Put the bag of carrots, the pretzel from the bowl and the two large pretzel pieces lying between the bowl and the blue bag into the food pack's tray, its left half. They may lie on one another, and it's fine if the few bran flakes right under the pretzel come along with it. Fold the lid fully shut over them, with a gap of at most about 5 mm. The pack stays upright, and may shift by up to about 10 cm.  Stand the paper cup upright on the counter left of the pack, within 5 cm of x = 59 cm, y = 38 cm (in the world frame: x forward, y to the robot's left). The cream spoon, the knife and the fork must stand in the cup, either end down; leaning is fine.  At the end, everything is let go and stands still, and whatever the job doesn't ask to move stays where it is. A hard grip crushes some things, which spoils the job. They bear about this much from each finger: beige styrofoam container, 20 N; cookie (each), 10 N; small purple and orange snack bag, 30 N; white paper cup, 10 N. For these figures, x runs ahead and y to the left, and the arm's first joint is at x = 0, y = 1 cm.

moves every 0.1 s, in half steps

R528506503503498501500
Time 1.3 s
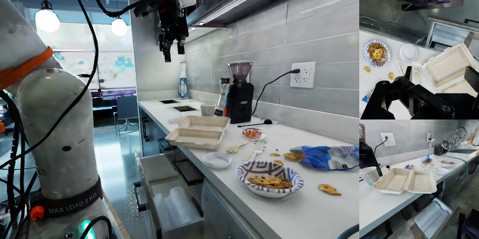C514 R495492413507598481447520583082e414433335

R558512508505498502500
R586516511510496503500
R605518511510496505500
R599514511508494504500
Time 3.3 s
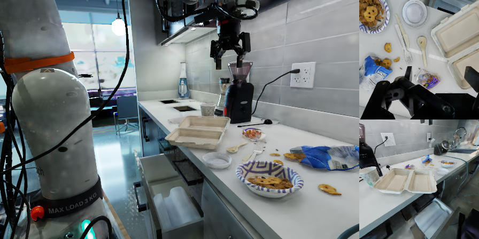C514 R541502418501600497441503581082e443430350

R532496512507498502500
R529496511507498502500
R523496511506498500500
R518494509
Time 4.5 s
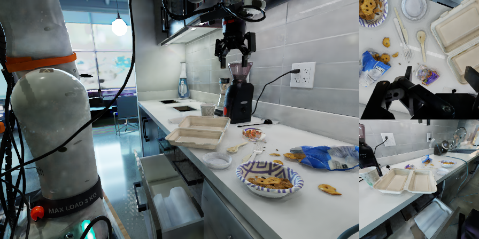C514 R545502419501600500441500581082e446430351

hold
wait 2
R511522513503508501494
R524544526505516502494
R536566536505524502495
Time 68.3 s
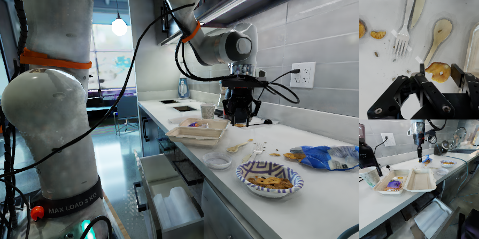C514 R554554426499600498407500536044e468438362

R489512591502488499500
R486514596502486499500
R483514599503486501500
R484514590503488501500
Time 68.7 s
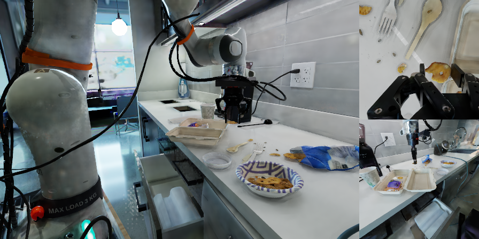C514 R550554439501600499404501529044e469439366

R481512593503486501500
R482512595501486502500
R484512590501486502500
R482512595501486504500
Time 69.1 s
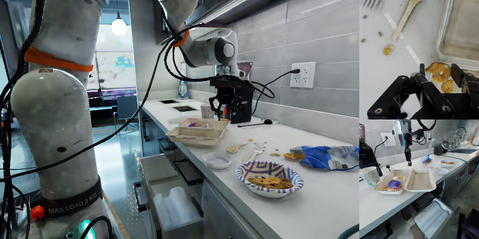C514 R545554450501600499402501521044e470441370

R481512599501486504500
R483514592501488504500
R483528592501486502500
R484542588501486502500
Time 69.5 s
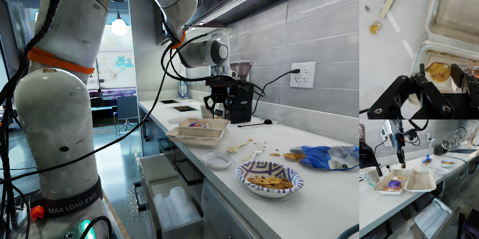C514 R541555462501600498401501514044e472444375

R487548580501488504500
R492556564501492504500
R501556546
R505554534
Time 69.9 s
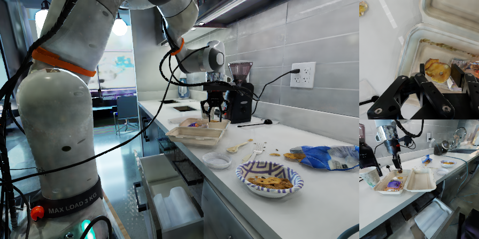C514 R538561468500600497400500509044e475448379

R508548529
R510542530506502500500
R510536530506502500500
R510534530508502499500
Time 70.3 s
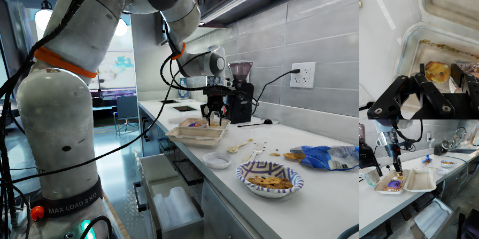C514 R538565468499600496400499510044e477450381

R510534528508500497500
R511536526508500497500
R508534525506500498500
R508528525506502500500
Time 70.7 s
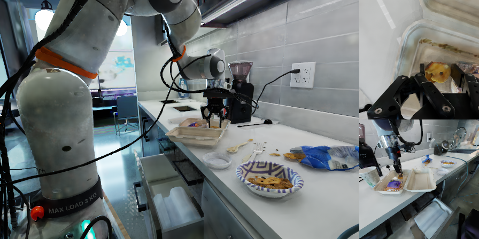C514 R538568469499600496400500509044e478451381

R508522523506502500500
R510518524508502497500
R510516524508500497500
R510514524508500497500
